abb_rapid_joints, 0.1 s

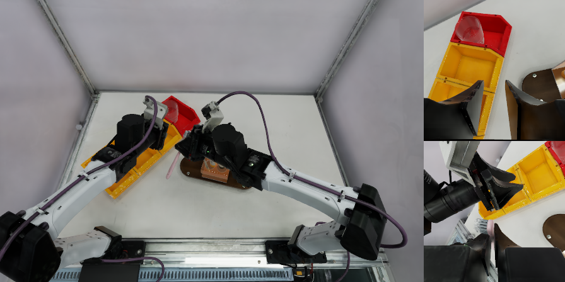R joints 55 82 64 3 2 40, 258 81 278, 60 76 -25, 51 -60 -62, 5. L joints -24 71 49 -5 -2 7, 359 161 204, 84 -33 -43, -42 -90 -14, 32. Camera -115 3 862, 55 -3 -83, -1 -100 3
T_ROB_R: MoveAbsJ [54.8,82.1,64.2,3.1,2.4,40.3], vmax, fine, tool0;
T_ROB_R: g_MoveTo 4.8;
T_ROB_L: MoveAbsJ [-23.8,70.6,49.4,-4.7,-2.3,7.5], vmax, fine, tool0;
T_ROB_L: g_MoveTo 32.4;

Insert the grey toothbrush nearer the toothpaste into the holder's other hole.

T_ROB_R: MoveAbsJ [58.2,79.6,65.3,-2.7,14.8,36.9], vmax, fine, tool0;
T_ROB_R: g_MoveTo 0.1;
T_ROB_L: MoveAbsJ [-21.7,79.4,57.7,-6.7,-0.8,8.2], vmax, fine, tool0;
T_ROB_L: g_MoveTo 32.1;
